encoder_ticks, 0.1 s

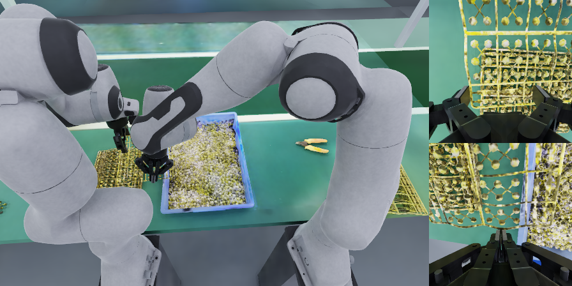R joints 45 20 16 -123 25 142 -7, 229 230 116, -29 20 -94, 1 -98 -22, 1. L joints 1 1 7 -151 1 149 48, 406 356 100, -7 0 -100, -100 -7 7, 85. Camera -236 50 858, 63 -4 -77, -7 -100 0
2564,2276,2235,646,2335,3664,1971,1,2060,2059,2128,325,2054,3738,2597,85

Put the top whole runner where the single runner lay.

2532,2231,2240,583,2366,3684,1920,0,2030,2056,2099,324,2049,3722,2547,85
